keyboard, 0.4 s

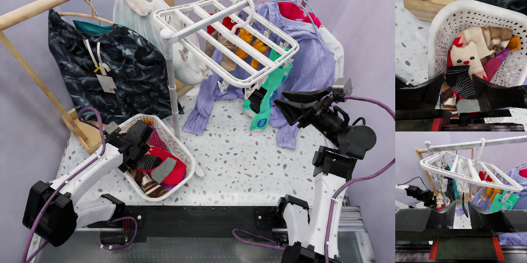R 237 533 403, -71 -22 67, 68 5 73, 33. L -242 877 377, -36 83 42, 67 -8 74, 78. Camera 957, 1 87 49, 100 -1 0

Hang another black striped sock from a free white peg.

L> d1 f11 x1
